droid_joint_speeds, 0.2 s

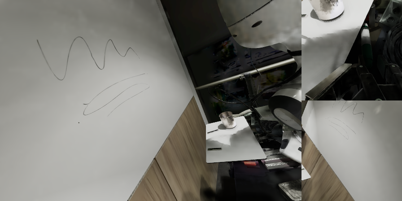R joints 52 27 1 -166 -82 126 27, 213 13 19, 49 -68 -54, -86 -48 -17, 27. Camera 225 594 462, 60 -78 -18, -76 -49 -43

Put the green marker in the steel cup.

[0.00, 0.00, -0.01, 0.00, -0.01, 0.00, 0.00, 0.69]
